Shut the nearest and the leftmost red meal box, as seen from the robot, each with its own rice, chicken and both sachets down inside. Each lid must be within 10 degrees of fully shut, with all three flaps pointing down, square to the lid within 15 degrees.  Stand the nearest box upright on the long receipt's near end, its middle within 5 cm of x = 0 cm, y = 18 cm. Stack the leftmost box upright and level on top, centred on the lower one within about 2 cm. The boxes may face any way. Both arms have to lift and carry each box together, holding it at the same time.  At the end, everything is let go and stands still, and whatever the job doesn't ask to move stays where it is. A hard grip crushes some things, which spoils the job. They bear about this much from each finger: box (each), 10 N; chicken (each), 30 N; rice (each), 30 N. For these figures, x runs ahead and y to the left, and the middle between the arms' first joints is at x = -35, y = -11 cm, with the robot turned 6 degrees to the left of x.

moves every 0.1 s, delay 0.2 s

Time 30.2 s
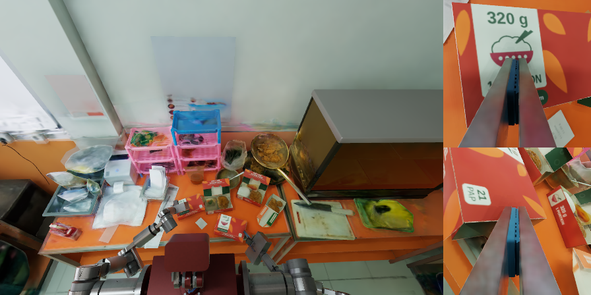C548 R541805355459545579548437561000e628750269 L444804390513586549592471526000e393764312

R500502498
R501503499
R501503499
R500503498
R500502499
R500502499
R500503499
R500503499
R500502499
R500501498 L501496499
R500499498 L502492499499500500500
R503497497499499499514 L511486495494497494514
R505496496499497499505 L520481492491494489506
R509496497499495498500 L534485486485490483500
R511496497499493497500 L545491482481487478500
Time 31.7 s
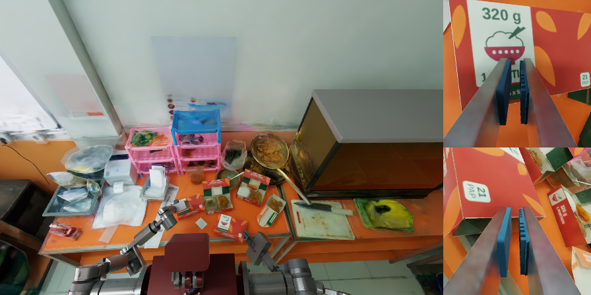C548 R542805353458547578546437563005e630747270 L448799388518588543588466532007e396762314

R512500500499491496505 L551499479479486475505e518496501
R511505503498489495506 L553506478478486475505e510500497
R509510506498489495506 L552510479479487476505
R508514508499490495505 L552512479479486475500
R503515508499492496500 L545519481480487477500e504509485
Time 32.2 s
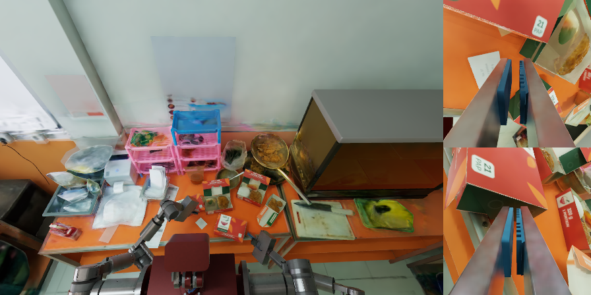C548 R547807353449553568530437572004e636740272 L475799379551584520556451567009e406762313

R498515509499494497500 L540524483481488479500e496509488
R497512507500497499500 L526526488487491485500
R497510504e493511497 L518526493492494490500
R497507501 L510518496496498496500e492501503
R498504500 L504510498e486499509
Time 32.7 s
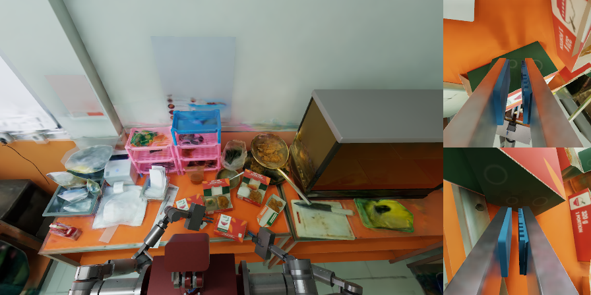C548 R548814357446556563521436574006e635741275 L493812372574566511525458587011e408765307

L501505501
hold
hold
hold
hold
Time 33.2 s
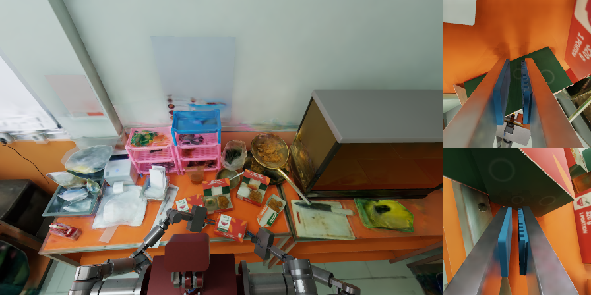C548 R547815357446556563520436574006e634743276 L494814372574566510525459588011e406765308

R495498502 L504499499
R491496504 L508498498
R489497505 L510499497
R489499504 L511499496e493497509
R492500503 L508499497e488496511
R496500502 L504500499
R497494500 L503495498
